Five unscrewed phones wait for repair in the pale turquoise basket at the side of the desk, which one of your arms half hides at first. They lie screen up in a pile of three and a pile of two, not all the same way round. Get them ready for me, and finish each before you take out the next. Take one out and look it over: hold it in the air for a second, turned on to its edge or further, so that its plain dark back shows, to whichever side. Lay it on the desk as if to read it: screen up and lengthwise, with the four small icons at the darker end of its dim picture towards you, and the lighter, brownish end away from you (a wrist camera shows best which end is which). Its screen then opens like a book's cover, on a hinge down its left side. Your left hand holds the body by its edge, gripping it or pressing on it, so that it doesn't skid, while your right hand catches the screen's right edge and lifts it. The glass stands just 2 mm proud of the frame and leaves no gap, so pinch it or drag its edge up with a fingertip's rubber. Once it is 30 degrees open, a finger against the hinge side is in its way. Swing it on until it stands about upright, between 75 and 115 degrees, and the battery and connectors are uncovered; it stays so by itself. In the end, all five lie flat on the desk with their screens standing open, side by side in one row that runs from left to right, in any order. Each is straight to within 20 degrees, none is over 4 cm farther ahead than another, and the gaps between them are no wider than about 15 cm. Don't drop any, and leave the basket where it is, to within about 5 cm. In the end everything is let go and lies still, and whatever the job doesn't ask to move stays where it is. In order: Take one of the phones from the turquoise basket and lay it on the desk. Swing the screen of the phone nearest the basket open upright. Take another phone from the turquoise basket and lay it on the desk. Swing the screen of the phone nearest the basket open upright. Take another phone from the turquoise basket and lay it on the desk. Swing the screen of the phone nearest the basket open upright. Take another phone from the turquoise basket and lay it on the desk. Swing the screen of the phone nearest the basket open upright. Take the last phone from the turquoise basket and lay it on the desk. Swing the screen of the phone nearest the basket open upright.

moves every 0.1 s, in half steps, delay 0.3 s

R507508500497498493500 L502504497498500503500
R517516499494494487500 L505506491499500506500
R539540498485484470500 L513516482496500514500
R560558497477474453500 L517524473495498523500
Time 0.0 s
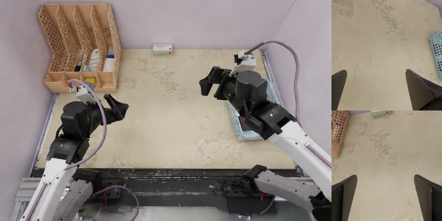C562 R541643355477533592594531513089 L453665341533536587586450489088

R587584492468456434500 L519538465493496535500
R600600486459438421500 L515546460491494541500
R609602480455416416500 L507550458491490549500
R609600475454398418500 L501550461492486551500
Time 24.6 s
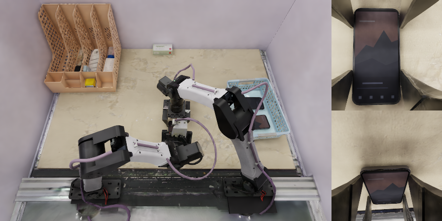C562 R512716345503600499600497492070 L510713326505560580600500494069

R503504502504498490507 L474546470477510519490
R505502503506498487500 L474546470477510519490
R508502502508500484500 L474546470477510519490
R510500504510500480500 L476546471478510517490
R511498505513500475500 L476546471478510517490
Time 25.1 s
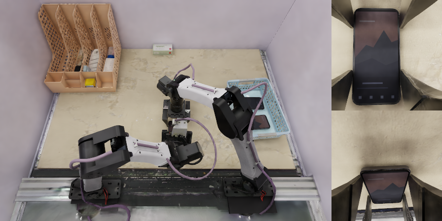C562 R512715346503600498600497493070 L510713326505560580600500494069

R511498505515500472500 L476546471478510517490
R512496503516500470500 L474546470477510519490
R514496504516500470500 L474546470477510519490
R518494502516500465506 L474546470477510519490
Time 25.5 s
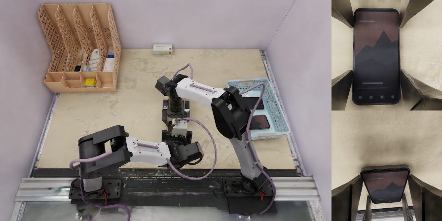C562 R512715346508600499599492494070 L510713326505560580600500494069

R521492501516500463500 L474546470477510519490
R522490499518498455500 L474546470478510517490
R524486498519498450500 L474546470478510517490
R521486496517496449500 L474546470478510517490
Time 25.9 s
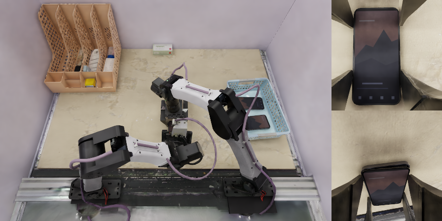C562 R512714346518598503598483494069 L510713326505560580600500494069

R518486497514496450500 L474546470477510519490
R510492499511496460500 L474546470477510519490
R504498500510496469500 L474546470477510519490
R503502502508498479500 L474546470477510519490
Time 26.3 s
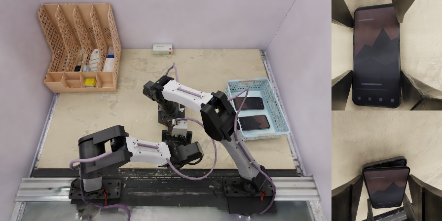C562 R511712346534594509594466495070 L510713326505560580600500494069

R500506504509498489500 L474546470477510519490
R502508504508498491514 L474546470478510517490
R503508502507498493508 L474546470478510517490
R495498504507496497509 L474546470477510519490
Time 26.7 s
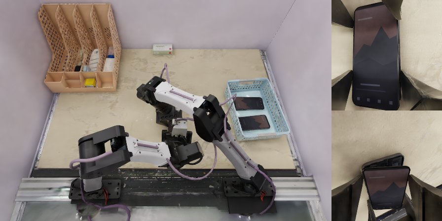C562 R511711346543590510590458495070 L510713326505560580600500494069

R481494505506496506500 L474546470477510519490
R460480515506494536505 L474546470477510519490
R442464523507490565500 L474546470478510517490
R440450525505488606500 L474546470478510517490
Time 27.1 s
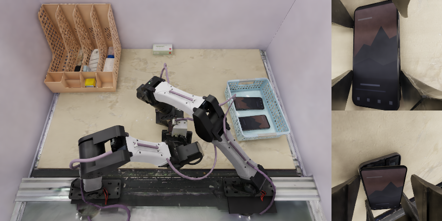C562 R512710346544589510590456496079 L510713326505560580600500494069

R434434528504486639500 L474546470478510517490
R448420527506486656500 L474546470477510519490
R449404534509484662500 L474546470479510520490
R464420525510486652485 L474546470477510519490
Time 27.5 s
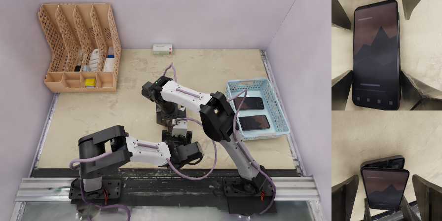C562 R513712344520598506598480498084 L510713326505560580600500494069

R473438517508484641485 L474546470478510517490
R477458507507488607480 L474546470477510519490
R480464506508490580490 L474546470478510517490
R471458506513490552493 L474546470477510519490
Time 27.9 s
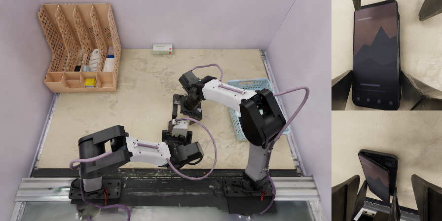C562 R519710346460591504591540491070 L510713326505560580600500494069

R470462503513490532500 L474546470477510519490
R472464499514490520500 L474546470477510519490
R477466500511492516500 L474546470478510517490
R478466498511492516500 L474546470478510517490
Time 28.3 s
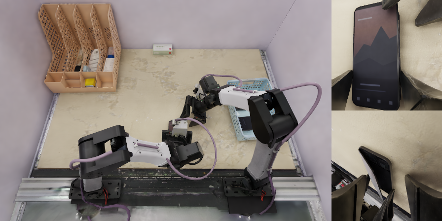C562 R521711347439579502578561488060 L510713326505560580600500494069

R478466498509492515500 L474546470477510519490
R478466498509492515500 L474546470477510519490
R479466496511494513500 L474546470477510519490
R480466497509494512500 L474546470478510517490
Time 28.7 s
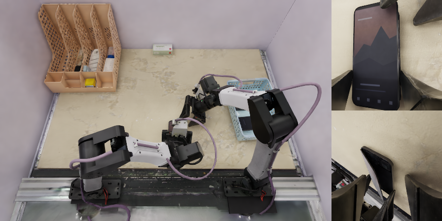C562 R521711347438578502578562488060 L510713326505560580600500494069

R482468498507494511500 L474546470478510517490
R485472502506496509500 L474546470478510517490
R489482503504498505500 L474546470477510519490
R495492504 L472546469479510520490
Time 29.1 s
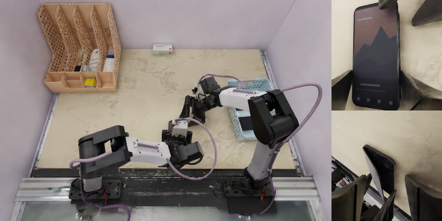C562 R519709346435576503576565491060 L510713326505560580600500494069

R498496503 L474546470479510520490
L474546470478510517490
R501498503 L474546470478510517490
R501498503 L474546470478510517490
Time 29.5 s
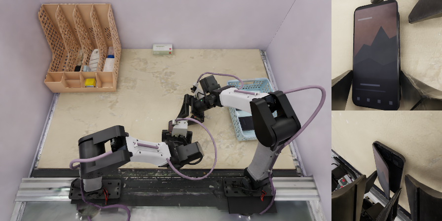C562 R518707346433574503574567494060 L510713326505560580600500494069

R501498503 L474546470477510519490
R501498503 L472546469479510520490
R501498503 L472546469479510520490
L474546470478510517490
L474546470478510517490
L474546470478510517490
L474546470477510519490
L472546469479510520490
L472546469479510520490
L474546470478510517490
R486502492500498500500 L480548467475510515490
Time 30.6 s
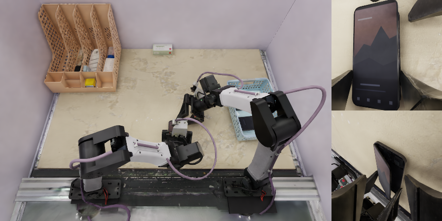C562 R518707346433574504574567493060 L510713326505560580600500494069

R474502482500496500500 L488552462472512511490
R462502477 L488552462474512512504
R457502478 L488552462474512512500
R466494491 L486552461473512514500
R474488500 L485552463473512514500
R481482507 L485552463473512514500
R481472512 L485552463473512514500
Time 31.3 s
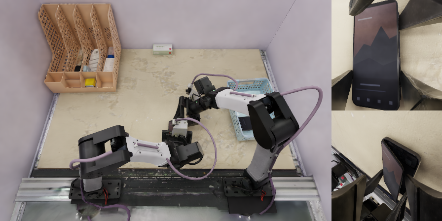C562 R512706343433574501574567496060 L510713326505560580600500494069

R478464510 L485552463473512514505
R474460508 L485552463473512514500
R468458506 L486552461473512514500
R461452507 L485552463473512514500
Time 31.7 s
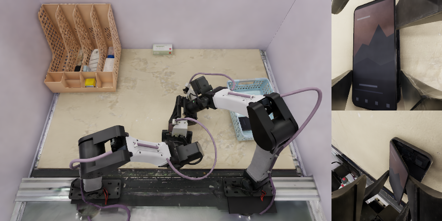C562 R509704343434575501575566495060 L510713326505560580600500494070

R459456506 L485552463473512514506
R458460507 L485552463473512514500
R456468506503500507500 L486552461473512514500
R451472508503500507500 L486552461473512514500
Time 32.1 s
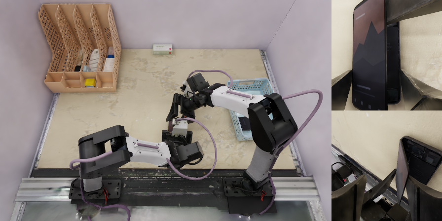C562 R506700343435576501576565495060 L510713326505560580600500494070

R451480508502500508500 L485552463473512514500
R450488509500500507500 L483552462473512514500
R455498508499500506500 L483552462473512514500
R460506508499500506500 L486552461473512514500
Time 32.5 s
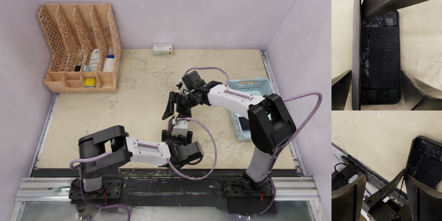C562 R501696343436577503576564496060 L510713326505560580600500494072

R471512508499500506500 L483552462473512514500
R481514507 L483552462473512514500
R484516507499498506500 L485552463473512514500
R484516507499498506500 L483552462473512514500
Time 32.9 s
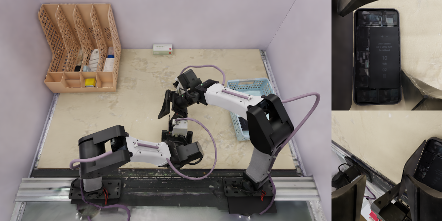C562 R498694343435576503576565495060 L510713326505560580600500494072

R484516507499498506500 L485552463473512514500
R484516507 L486552461473512514500
R484516507499498506500 L485554460473512514500
R484516507499498506500 L483552462473512514500
R485514505 L483552462473512514500
R487512506 L483552462473512514500
R488510504 L483554462473512514500
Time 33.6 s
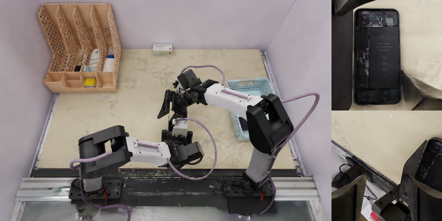C562 R498695343435576503576565495060 L510713326505560580600500494072

R488506504 L485554463473512514500
R488506504 L485552463473512514500
R488506504 L486552461473512514500
R500502504 L486552461473512514490
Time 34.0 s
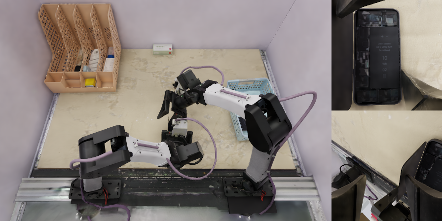C562 R497696343435576502576565494060 L510713326505560580600500494072

R511498505 L485552463473512514490
R546484505 L487542471479510511490
R580468507 L492530479484506507490
R633452504500500500500 L496514488492504505490
R678440496495504492500 L500498500500500500490
R709434480484514476500 L501482498
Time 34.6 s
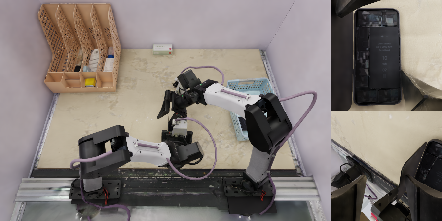C562 R499695345433574502574567494060 L510713326505560580600500494072

R721440464472520464500 L499470497
R725458454457538448515 L494452499
R728472452449552434515 L487436499
R735488445447570421523 L462432500497502498490
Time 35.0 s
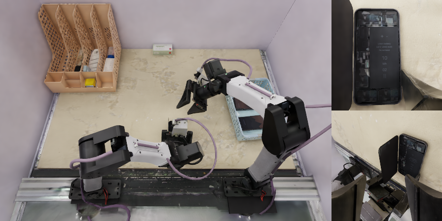C562 R525685351436576509575565486060 L510713326504560580600500494072

R739494439447580414512 L442430502499502495490
R737496438455592412511 L405440510500502493490
R735490442464600410500 L368460513498502496490
R710488443478604409500 L350472516497502498490
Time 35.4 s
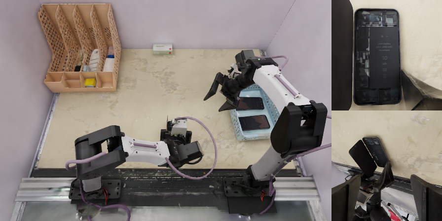C562 R557682353462592511579538452086 L507708324505562578600501493072

R689482447489606407500 L351474517496504495490
R649488448500598411500 L359472517498508492490
R621500447504594416500 L361474516498510492490
R588532448506578429500 L361478516499512495490
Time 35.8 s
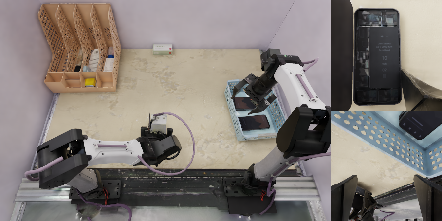C562 R586681352503599511554507416088 L482706325501565576600503495072

R563552459507564439500 L362482514498516496490
R544566466504542455500 L367488510498520499490
R540568473502528466500 L370496502495524501490
R538552476502518473500 L399500497493528503490
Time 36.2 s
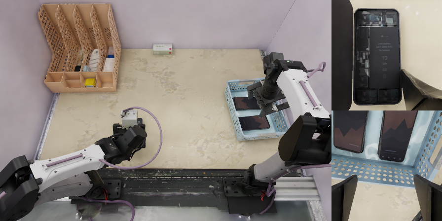C562 R596685348535593507520500402088 L457704328501566575600498500072

R535542477499510478500 L428502496493532503490
R532524475495506481500 L472508497496536502490
R528510473493504481500 L496510500500536500490
R527504467490504482500 L511518505505530499490
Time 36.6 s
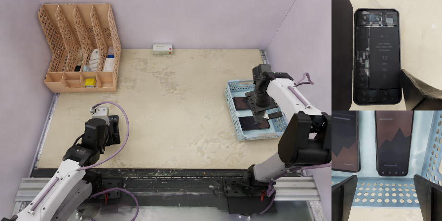C562 R597695348542590507509504400088 L433703330497569573600499505072

R527504460485504482500 L515522509508522498490
R526504457484502483500 L514526516513516498490
R525504455482502484500 L511522523516512496490
R523504458483502485500 L509528520514510497490
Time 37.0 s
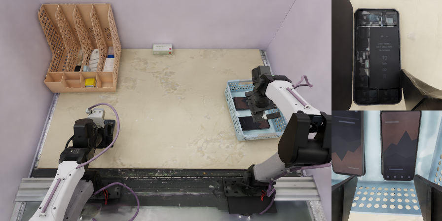C562 R598696350543590510508508401088 L431708326504574567600500495072

R518498467487502487500 L509534512511508497490
R515498476491500492500 L507530507507506497490
R508496486496500495500 L508522502507506497490
R503496495 L508520495501506498490
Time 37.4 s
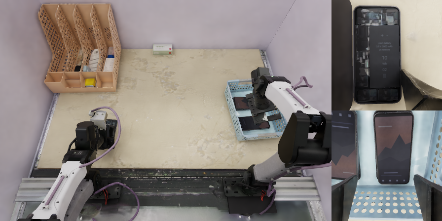C562 R600697347547588506508502400088 L431712329505570571600500492072

R500496500 L506520490499506497490
R499494502 L507520485497506498490
R498496503 L507520485495506497490
L506520483494504499490
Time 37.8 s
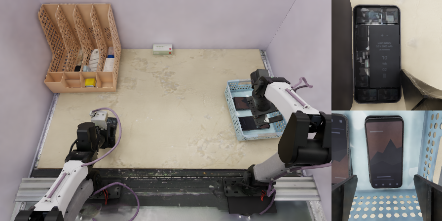C562 R601697345550587503508499400088 L432713332506567574600500492072

L506520483494504499490
L506520483494504499490
L506520483494504499490
R499510506502498501500 L502510492497502498490
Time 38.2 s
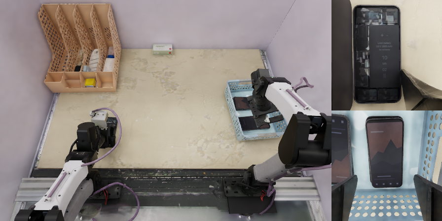C562 R601696345550587504508500400088 L432713332506566575600500492072

R498520508502496501500 L500500500500500500490
R499540506502494501500
R498554511503492502500
R499546513503492502500
